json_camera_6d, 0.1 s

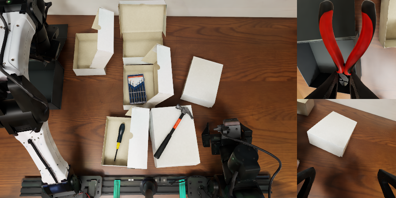R 253 89 670, 8 -67 74, 96 -14 -22, 90. L -371 -143 716, -25 32 91, 96 20 20, 15. Camera 790, 3 -33 -94
{"right": {"position": [0.253, 0.089, 0.670], "rotation": [-0.253, -0.728, -0.637, 0.965, -0.138, -0.225], "gripper": 0.090}, "left": {"position": [-0.371, -0.143, 0.716], "rotation": [0.124, -0.927, 0.355, 0.959, 0.204, 0.196], "gripper": 0.015}}

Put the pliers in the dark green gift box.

{"right": {"position": [0.253, 0.089, 0.669], "rotation": [-0.253, -0.728, -0.638, 0.965, -0.138, -0.225], "gripper": 0.090}, "left": {"position": [-0.432, -0.098, 0.699], "rotation": [0.048, -0.935, 0.350, 0.964, 0.135, 0.228], "gripper": 0.000}}
